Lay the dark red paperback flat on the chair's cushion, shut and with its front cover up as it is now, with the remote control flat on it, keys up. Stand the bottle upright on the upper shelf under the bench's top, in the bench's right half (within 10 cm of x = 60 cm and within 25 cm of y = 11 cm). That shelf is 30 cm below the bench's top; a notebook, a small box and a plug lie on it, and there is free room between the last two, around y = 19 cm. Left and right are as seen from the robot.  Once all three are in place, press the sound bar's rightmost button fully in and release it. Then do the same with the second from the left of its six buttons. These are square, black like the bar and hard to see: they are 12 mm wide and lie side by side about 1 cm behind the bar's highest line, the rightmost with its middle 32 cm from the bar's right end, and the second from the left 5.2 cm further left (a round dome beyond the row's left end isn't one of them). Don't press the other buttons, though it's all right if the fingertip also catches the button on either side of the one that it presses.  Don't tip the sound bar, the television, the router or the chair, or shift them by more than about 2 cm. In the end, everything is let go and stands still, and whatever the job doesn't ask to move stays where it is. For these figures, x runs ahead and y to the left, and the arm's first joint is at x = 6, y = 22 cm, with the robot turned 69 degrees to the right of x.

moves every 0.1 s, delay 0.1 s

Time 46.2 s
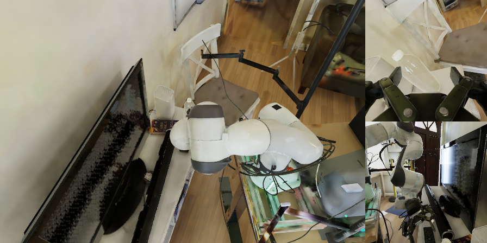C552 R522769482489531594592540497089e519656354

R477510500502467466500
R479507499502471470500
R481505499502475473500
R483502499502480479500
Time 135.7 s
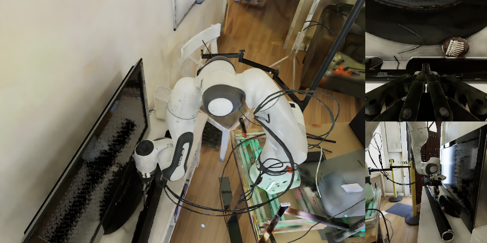C552 R458784374493600501521501598000e529629387

hold
hold
hold
hold
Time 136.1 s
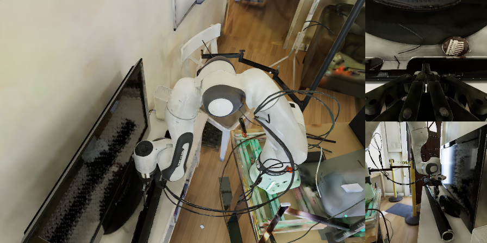C552 R458784374494600501521500598000e529629387

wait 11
R502502500
R503504500
R503505500
R503507500
R503508500
R502509500
R502512500
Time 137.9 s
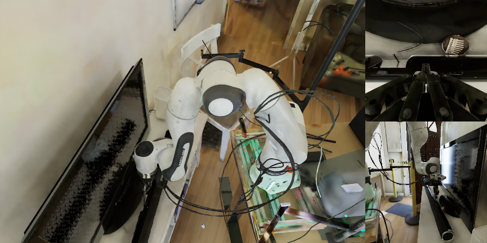C552 R460785374495600501521500598000e529629387

R502514500
R501513499
R500513499
R500513499
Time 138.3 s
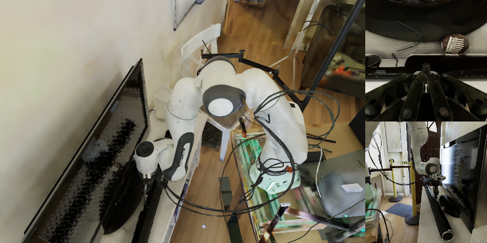C552 R460785374495600502521499598000e529629387

R500513499
R500513499
R500513499
R501512498
R502511498
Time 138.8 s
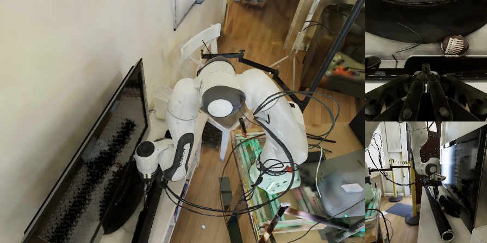C552 R459786374493600502522500598000e528629386

R504510498
R504510497
R505510497
R503499498
R501488499
R501472499
R502455500
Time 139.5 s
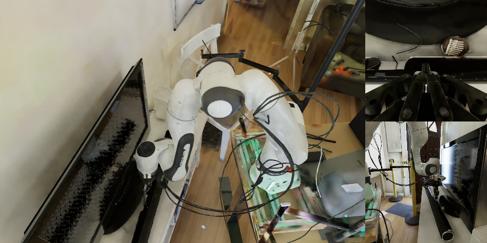C552 R459785374492600502522500598000e529628386

R511441499500500499514
R521431500500500499514
R541427497500499498532
R558426495500499498523
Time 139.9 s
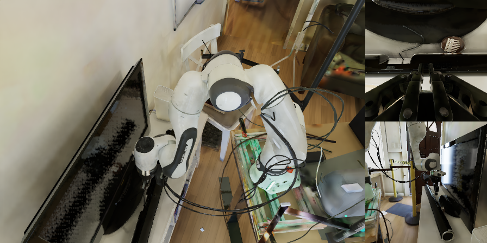C552 R462770372492600501523501597019e539617386

R570427494501498498540
R576427495501498498534
R575431497502498499540
R572434500502498499533
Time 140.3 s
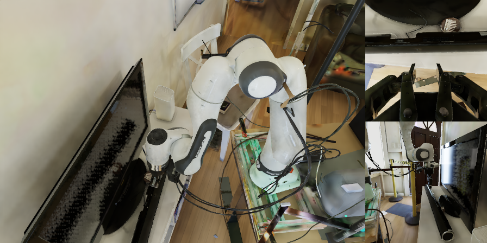C552 R479753367493600499524503597054e559604382

R563443503503497500535
R555451505503497500526
R543462506503497500522
R534470505503497500513
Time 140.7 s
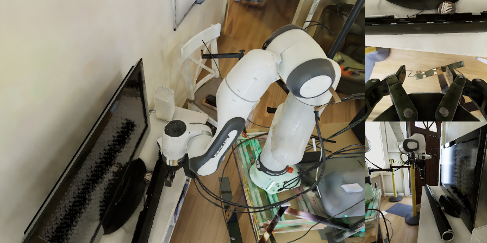C552 R492741366493600500524501597088e578596374

R523480503502498500500
R516487502
R511492501
R508494501500497498500
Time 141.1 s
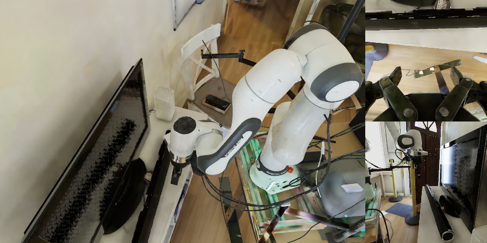C552 R495738367492600502524500597090e586595371

R506495500500497498500
R506495500499497498500
R504494500
R502495501
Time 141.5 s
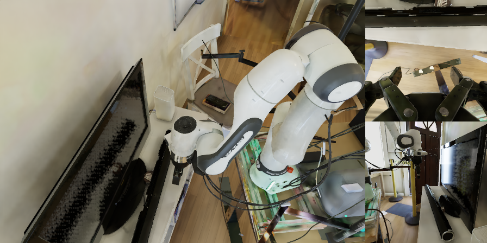C552 R497737366494600501522500598090e588595371

R501497502
R501499502
R500501502
R500502502
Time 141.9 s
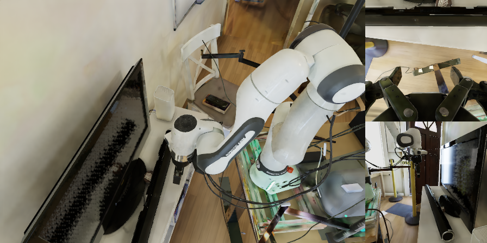C552 R497736366494600501521500598090e589595370

R500502502
hold
hold
hold
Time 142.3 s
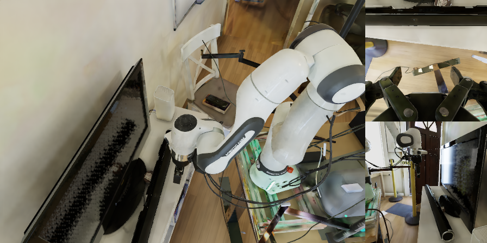C552 R497736367494600501521500598090e589595370

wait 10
R498500499
R498500499
R498500499
R498500499
hold
hold
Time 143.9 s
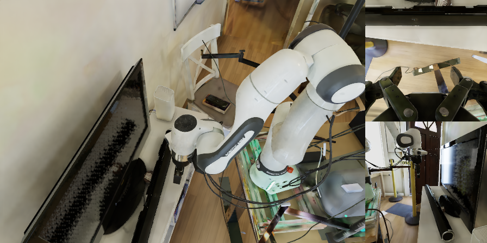C552 R497737367494600501521500598090e589595370

hold
hold
hold
hold
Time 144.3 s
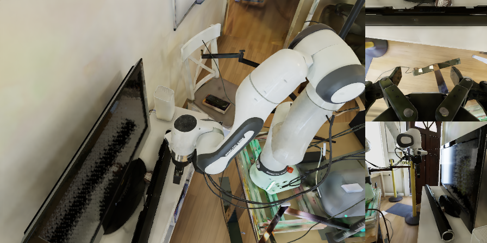C552 R497737367494600501521500598090e589595370

hold
hold
hold
hold
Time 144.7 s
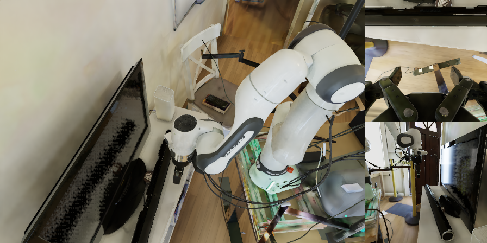C552 R497737367494600501521500598090e589595370

done
